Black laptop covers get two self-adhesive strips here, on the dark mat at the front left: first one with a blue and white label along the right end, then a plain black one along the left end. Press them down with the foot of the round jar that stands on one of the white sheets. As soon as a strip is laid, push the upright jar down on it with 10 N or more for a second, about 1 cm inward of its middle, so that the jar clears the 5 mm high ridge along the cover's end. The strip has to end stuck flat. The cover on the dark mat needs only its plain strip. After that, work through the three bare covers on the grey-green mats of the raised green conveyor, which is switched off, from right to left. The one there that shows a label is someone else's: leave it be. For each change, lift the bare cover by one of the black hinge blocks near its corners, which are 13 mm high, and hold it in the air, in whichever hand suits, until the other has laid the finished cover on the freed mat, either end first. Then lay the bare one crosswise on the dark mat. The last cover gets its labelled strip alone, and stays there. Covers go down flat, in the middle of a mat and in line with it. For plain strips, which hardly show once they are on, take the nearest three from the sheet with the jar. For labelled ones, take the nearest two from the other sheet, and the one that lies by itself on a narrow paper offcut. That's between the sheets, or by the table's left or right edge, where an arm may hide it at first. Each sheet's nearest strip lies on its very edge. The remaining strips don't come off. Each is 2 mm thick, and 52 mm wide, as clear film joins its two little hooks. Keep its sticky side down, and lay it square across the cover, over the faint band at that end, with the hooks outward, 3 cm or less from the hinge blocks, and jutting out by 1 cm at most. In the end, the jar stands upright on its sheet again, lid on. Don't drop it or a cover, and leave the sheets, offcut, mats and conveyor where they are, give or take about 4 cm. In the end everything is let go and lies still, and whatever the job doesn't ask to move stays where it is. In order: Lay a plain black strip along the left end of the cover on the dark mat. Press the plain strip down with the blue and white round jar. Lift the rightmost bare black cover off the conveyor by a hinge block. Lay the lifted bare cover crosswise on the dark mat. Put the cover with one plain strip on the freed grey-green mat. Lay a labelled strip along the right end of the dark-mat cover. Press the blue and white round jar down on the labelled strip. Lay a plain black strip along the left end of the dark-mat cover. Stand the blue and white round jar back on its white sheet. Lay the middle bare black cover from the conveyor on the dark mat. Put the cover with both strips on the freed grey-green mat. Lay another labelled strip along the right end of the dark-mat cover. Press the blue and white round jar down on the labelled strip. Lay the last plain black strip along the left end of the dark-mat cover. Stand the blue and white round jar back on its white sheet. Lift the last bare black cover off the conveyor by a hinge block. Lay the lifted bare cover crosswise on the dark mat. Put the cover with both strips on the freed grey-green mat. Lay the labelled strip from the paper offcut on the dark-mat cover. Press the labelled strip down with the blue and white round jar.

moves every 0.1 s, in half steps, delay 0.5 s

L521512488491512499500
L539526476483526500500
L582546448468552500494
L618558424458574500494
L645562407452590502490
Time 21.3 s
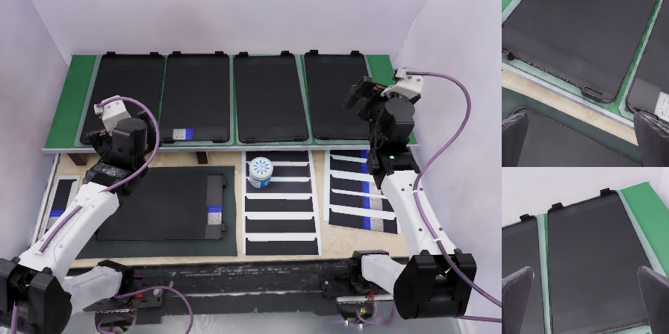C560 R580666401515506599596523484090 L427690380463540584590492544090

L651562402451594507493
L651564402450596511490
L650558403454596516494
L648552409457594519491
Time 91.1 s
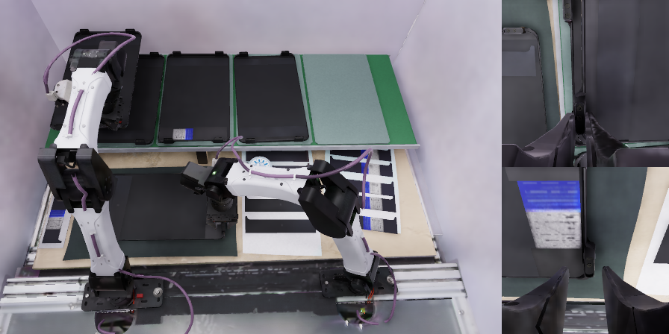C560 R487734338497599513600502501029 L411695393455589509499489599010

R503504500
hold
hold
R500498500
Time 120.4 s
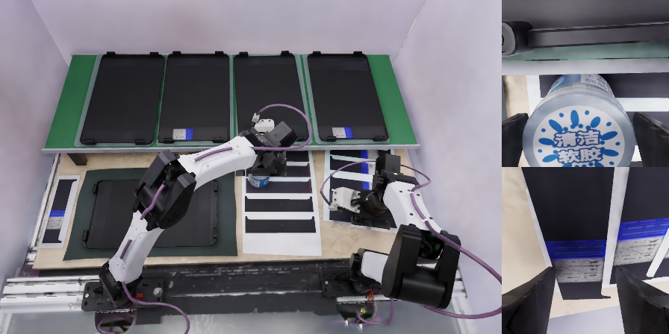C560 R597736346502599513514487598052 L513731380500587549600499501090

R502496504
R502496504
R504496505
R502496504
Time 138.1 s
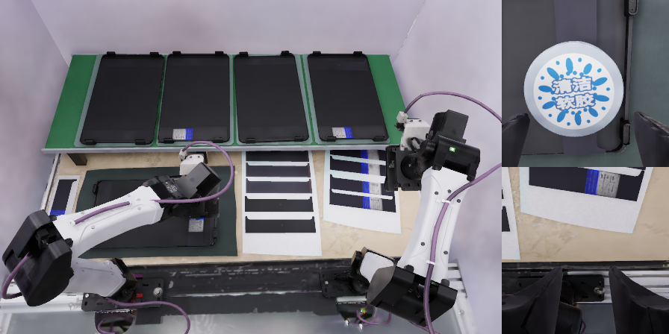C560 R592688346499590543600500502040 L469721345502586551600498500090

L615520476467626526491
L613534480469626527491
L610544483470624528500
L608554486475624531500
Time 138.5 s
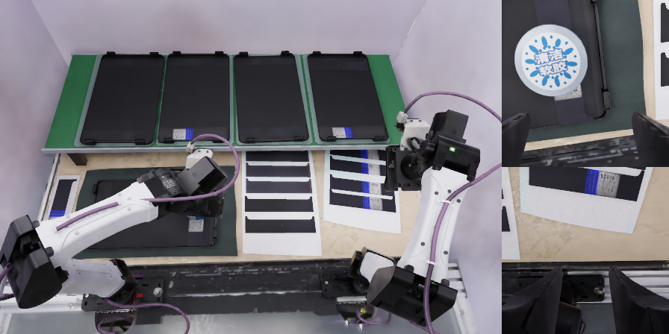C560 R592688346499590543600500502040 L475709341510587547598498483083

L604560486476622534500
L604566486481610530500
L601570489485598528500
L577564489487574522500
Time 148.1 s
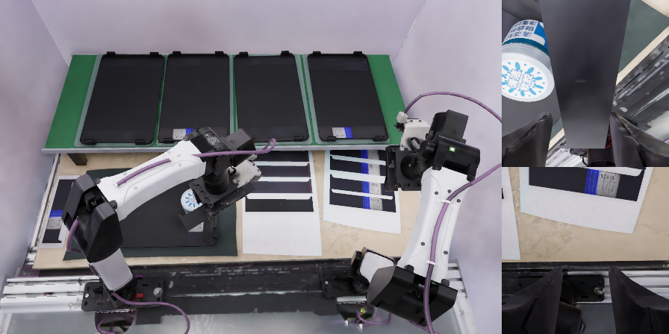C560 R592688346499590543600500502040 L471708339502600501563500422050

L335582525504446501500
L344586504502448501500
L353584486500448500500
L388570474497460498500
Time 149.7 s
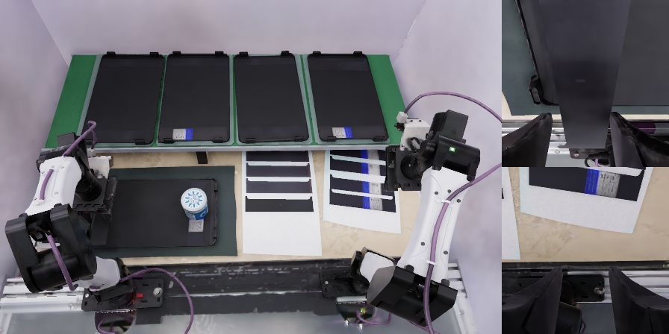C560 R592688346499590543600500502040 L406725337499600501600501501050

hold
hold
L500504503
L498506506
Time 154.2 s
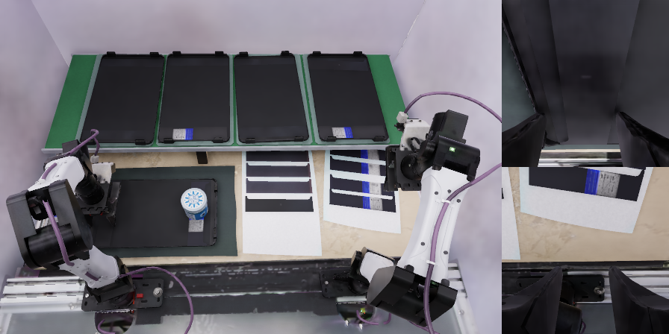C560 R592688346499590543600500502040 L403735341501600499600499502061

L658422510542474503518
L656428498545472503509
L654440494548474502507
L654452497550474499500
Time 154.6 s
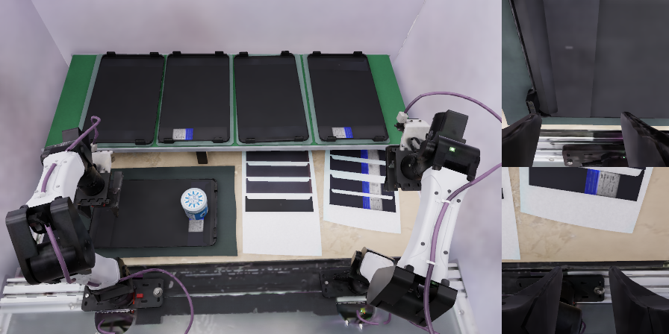C560 R592688346499590543600500502040 L412722343499600508600501505072

L648478500546482498500
L641496502541488497500
L600512505530492499500
L566520503520494502500
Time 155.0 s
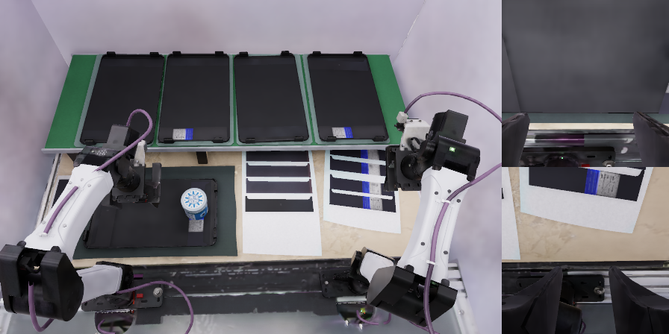C560 R592688346499590543600500502040 L436713344500596527600499504089

L527508510516490502500
L511494513514490500500
L503486512513492499500
L500486510512492501500
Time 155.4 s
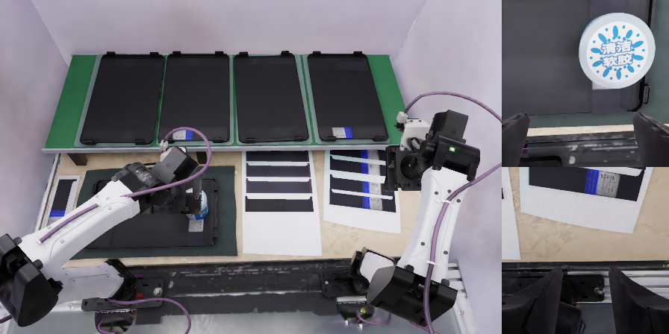C560 R592688346499590543600500502040 L461712340503591542600498498090

L499486509509494501500
L498488506509496501500
L498488506506496499500
L500490503
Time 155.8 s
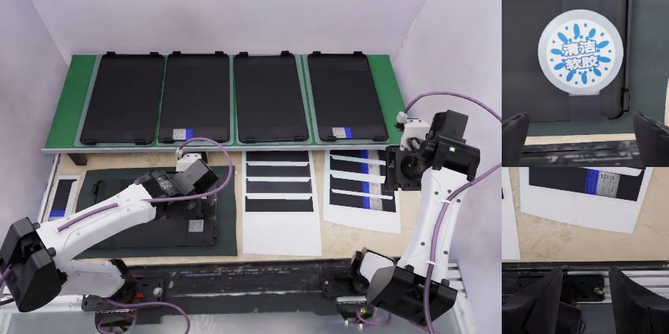C560 R592688346499590543600500502040 L467715340502589546600499499090

L502492501
L502492501
L503492500
L503494500
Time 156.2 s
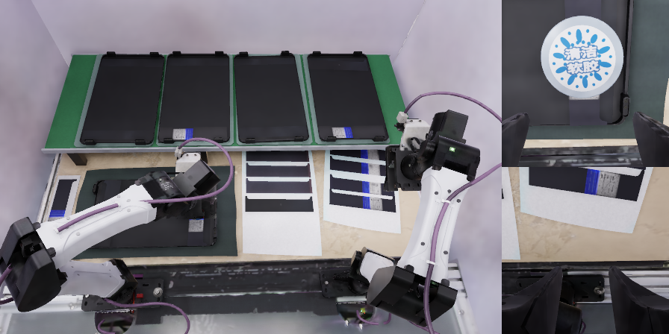C560 R592688346499590543600500502040 L467715341499587549600500502090

L503496500
L501496498
hold
hold
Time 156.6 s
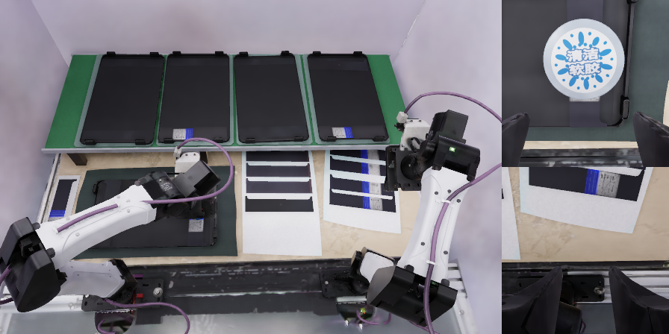C560 R592688346499590543600500502040 L467714341499587549600499503090

hold
hold
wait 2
L500506503
L501510506
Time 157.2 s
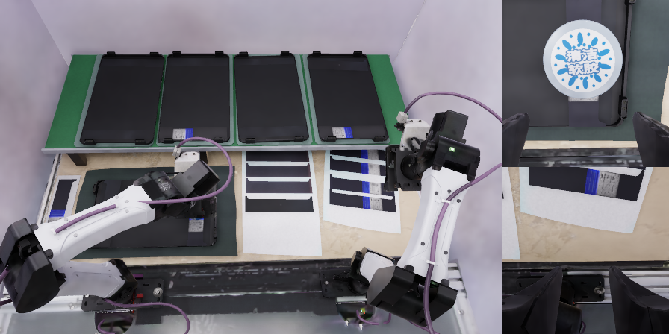C560 R592688346499590543600500502040 L467714341500587550600499503090

L503522512
L503534520
L503546527
L500560527
L497564528497502505500
L497562528
L499556529
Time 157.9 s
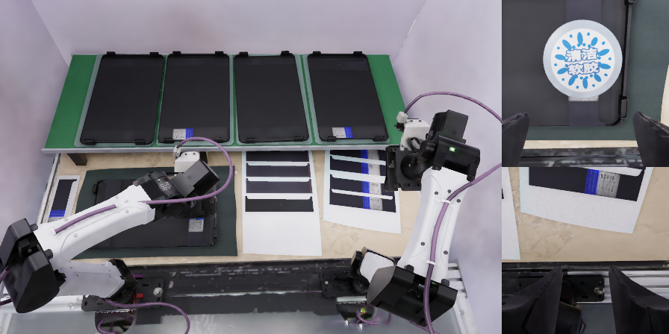C560 R592688346499590543600500502040 L467713342500586550600498502090

L496554529
L496550529
L496550527
L495544521
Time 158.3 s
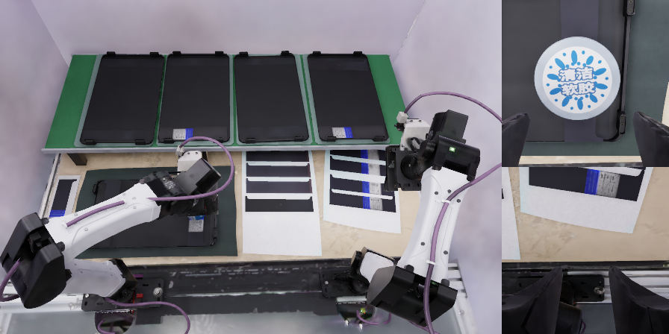C560 R592688346499590543600500502040 L468719346500586551600499502090

L494540515
L494534508
L492530504
L490528500
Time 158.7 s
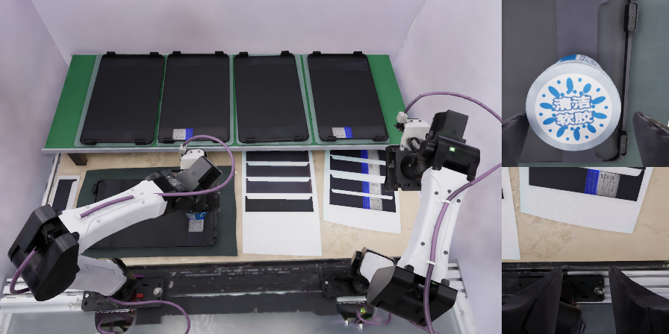C560 R592688346499590543600500502040 L469723350500586551600499503090

L488528496495502504500
L488530496495502504500
L488530496495500504500
L488526496
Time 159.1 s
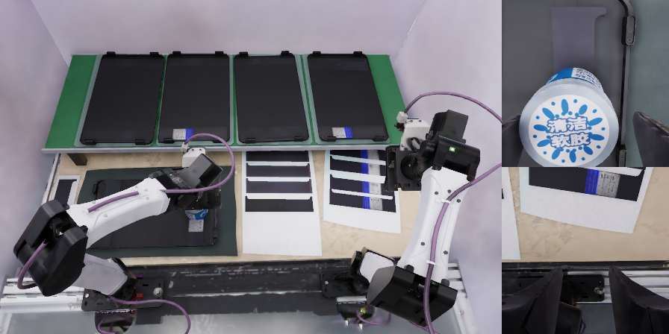C560 R592688346499590543600500502040 L469725352501586552600498502090

L496514499
hold
hold
hold
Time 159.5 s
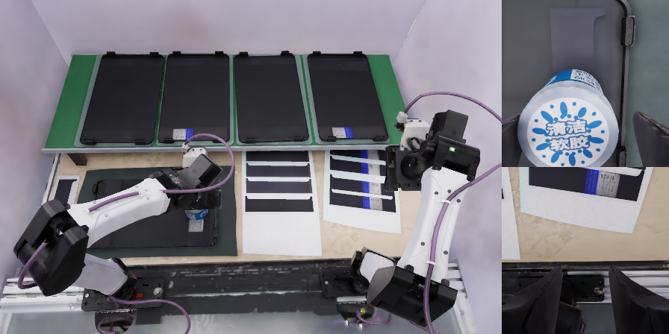C560 R592688346499590543600500502040 L469726352501586551600498501090

hold
hold
L498500499500500500460
L498500499500500500460
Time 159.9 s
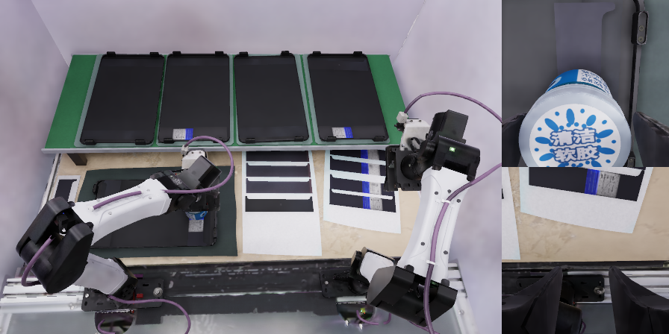C560 R592688346499590543600500502040 L468728352500587550600499502090

L498500499500500500460
L504500498500500497465
L504500498500500497465
L504500498500500497465
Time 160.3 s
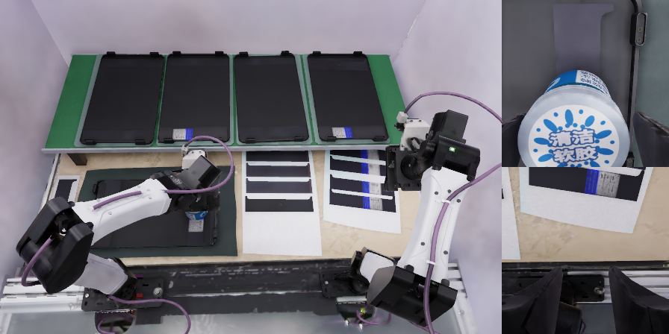C560 R592688346499590543600500502040 L468728352500587550600499502085

hold
hold
hold
hold
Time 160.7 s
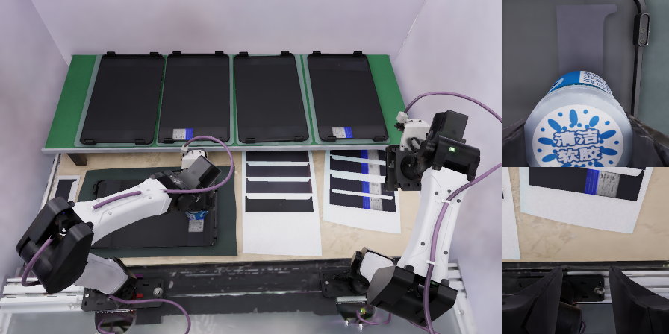C560 R592688346499590543600500502040 L467728352499586550600500502067

L501496498
L501492498
L499474494
L500456490
L486434485497502500490
L472412485
L441410493502512501490
L411422498503522502490
L366448502504524505490
L342472500503528510490
L333492496502528511490
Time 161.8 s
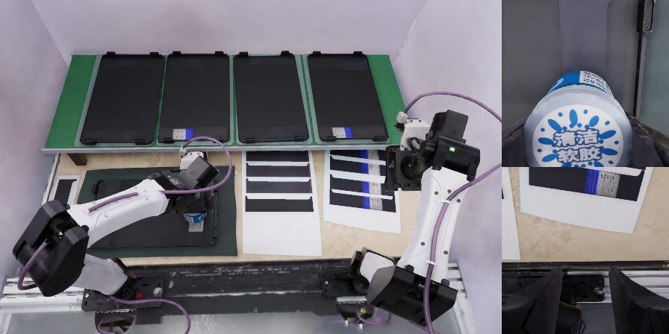C560 R592688346499590543600500502040 L466725349500589547600500500067

L335494500505528511490
L339494505506520509490
L338496510506512509490
L365510507504506508490
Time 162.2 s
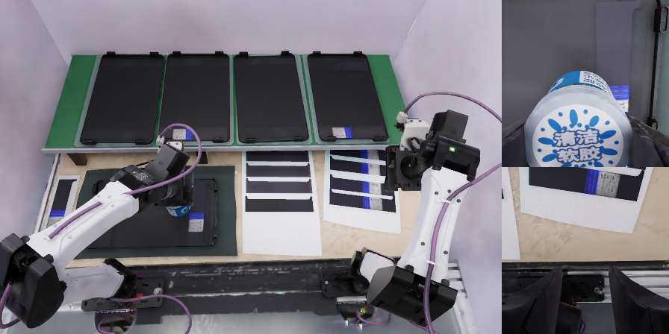C560 R592688346499590543600500502040 L453716350505587549600495498067

L393522505501504506490
L440522511504508505490
L471516516505512503490
L490502520509512504490
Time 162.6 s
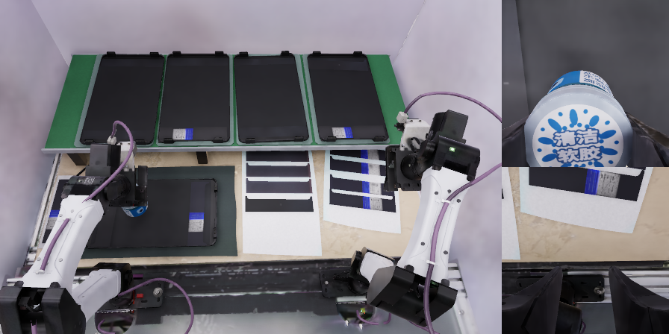C560 R592688346499590543600500502040 L420717349500587549600498503067

L493494520509510504490
L493490520509508504490
L494488518508506503490
L494488515507506505490
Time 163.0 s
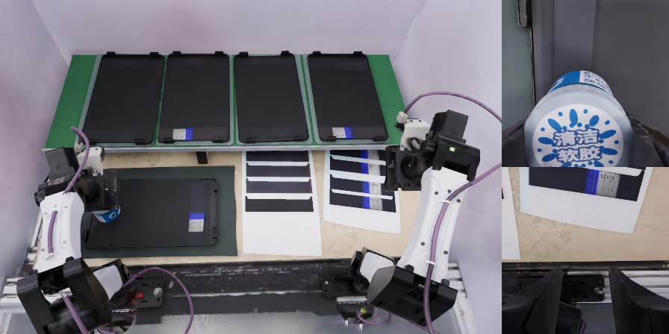C560 R592688346499590543600500502040 L407722347498589546600499507067

L493488513505504503490
L493490513505504503490
L495490511
L495490511
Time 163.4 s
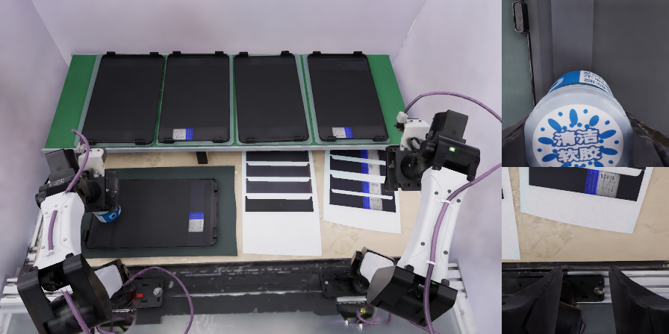C560 R592688346499590543600500502040 L407723348500588547600499503067

L496490509
L497490508
L497490505
L497490505
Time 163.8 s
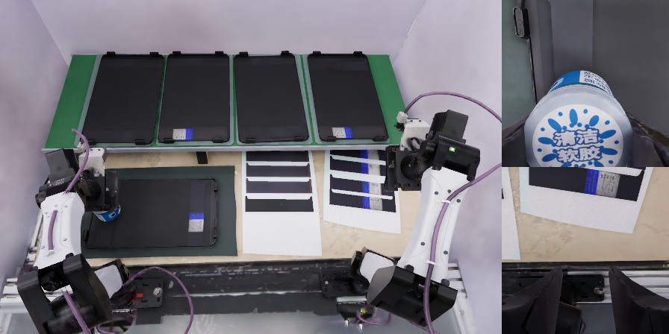C560 R592688346499590543600500502040 L407723349500587549600500501067

L498494503
hold
hold
hold
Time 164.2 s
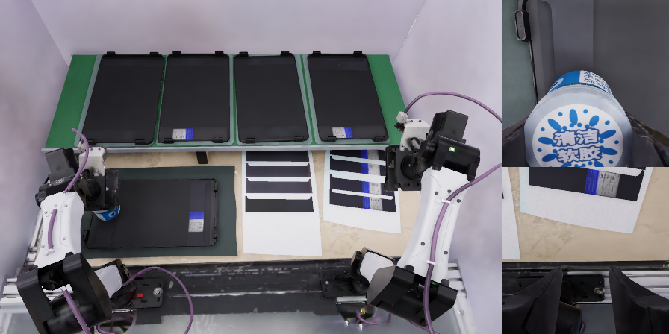C560 R592688346499590543600500502040 L406722350500587549600500501067

hold
L500506500502498501490
L499510502504498501490
L500522503506498502490
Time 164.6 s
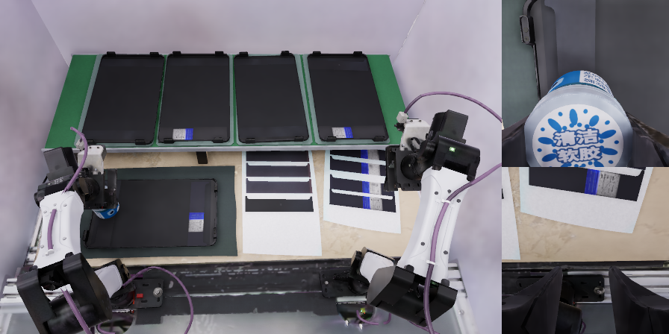C560 R592688346499590543600500502040 L406721350499587550600500501067

L502534501506500502490
L503542495
L504542491497500498490
L504534491495500497490
L504534491492498497490
L506536485491498496490
L508536481489500495490
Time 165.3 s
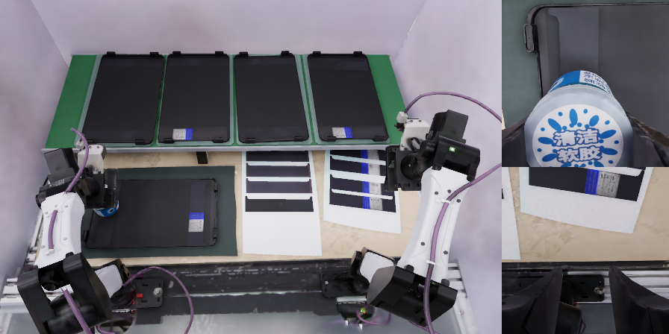C560 R592688346499590543600500502040 L406723351498585552600502501067

L514542463482498494490
L520550448476498493490
L532566414462498488490
L539580383447496484490
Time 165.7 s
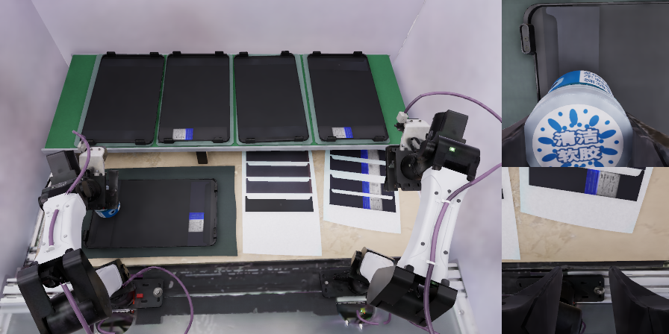C560 R592688346499590543600500502040 L405725352499585552600501501067

L543584371441496483490
L549592356434496480490
L547592354434496480490
L550590351432496481490
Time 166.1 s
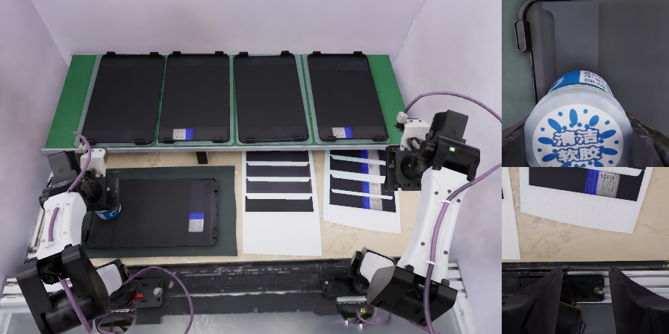C560 R592688346499590543600500502040 L406728350500587549600499501067

L550588354434496480490
L550588354434496480490
L550588354434496480490
L550588354435496481490
L550588354434496480490
L550588354434496480490
L550588354434496480490
L550588354434496480490
L550588354434496480490
L550588354435496481490
L546580366441496483490
L542572380447498484490
L528548419465498490490
L515524459483498496490
L506508485496498499490
L497492508508500503490
L496488509509500504490
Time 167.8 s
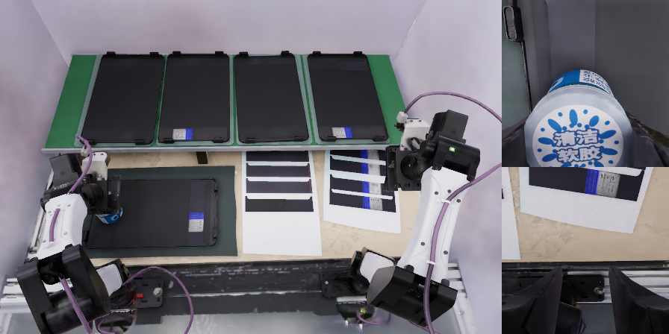C560 R592688346499590543600500502040 L407729349500588548600499501067

L496486512511500505490
L497488508508500503490
L499494504
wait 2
L500486503
L502476501
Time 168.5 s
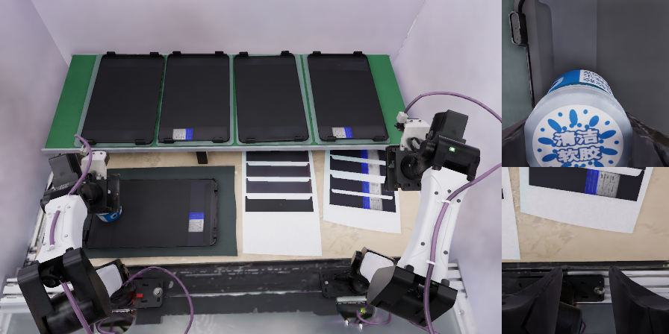C560 R592688346499590543600500502040 L406727350499586551600500501067

L506452499502498501490
L512436494498496499490
L538438495497484498490
L562450500492472497490
L611476513493472495490
L636494523495472494490
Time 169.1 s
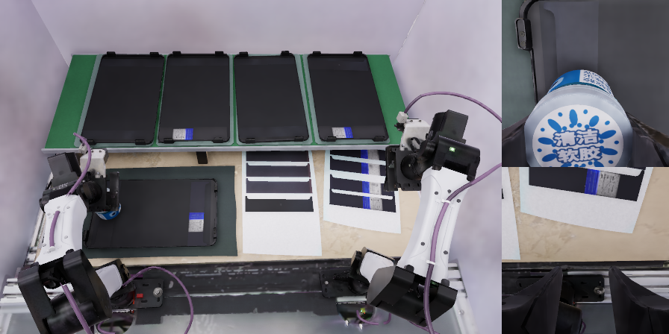C560 R592688346499590543600500502040 L405724351498585553600501501067

L651504529496474495490
L652508535495476497490
L649506540497476500490
L651502544499478502490
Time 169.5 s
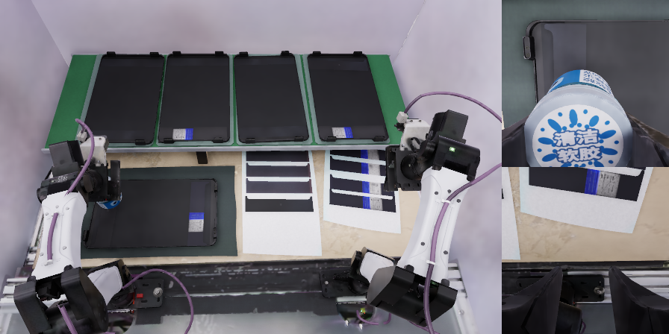C560 R592688346499590543600500502040 L414714355497583555600501503067

L649502543500480503490
L647502541501482506490
L644506536499484509490
L640506531497486510490
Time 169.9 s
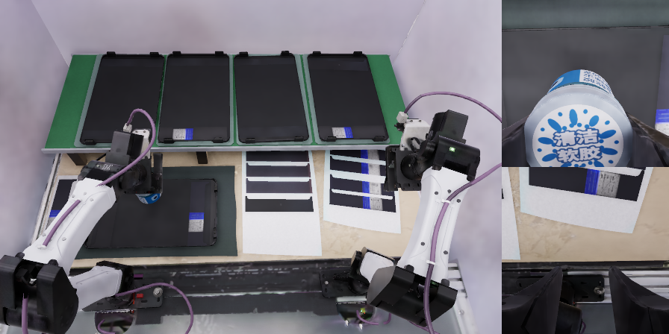C560 R592688346499590543600500502040 L443714359502586551600498500067

L638508530496486512490
L634510529498488513490
L634518532499490512490
L633526534503492510490
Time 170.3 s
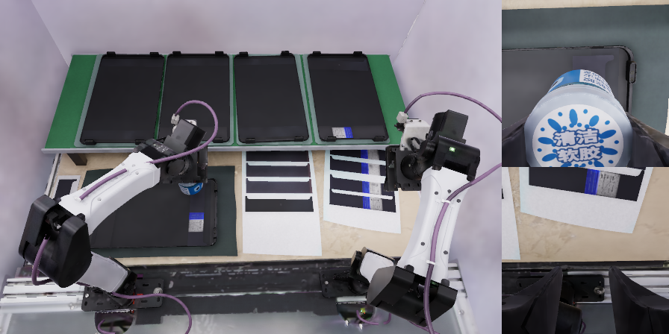C560 R592688346499590543600500502040 L471714367504587550600496500067

L599540526503492510490
L568548519505494511490
L521550508503492512490
L498546506505492511490
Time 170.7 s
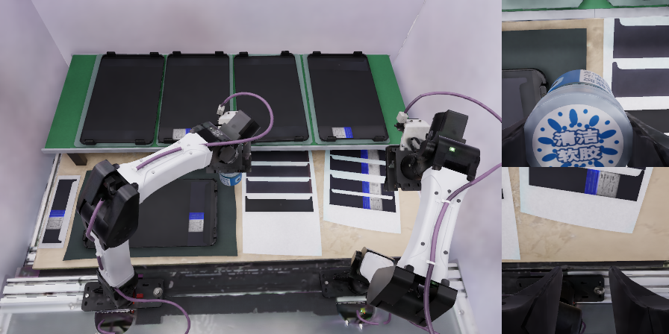C560 R592688346499590543600500502040 L499715375505587548600495499067

L489534505509492509490
L490526507510492507490
L486526502509492509490
L483520500506492509490
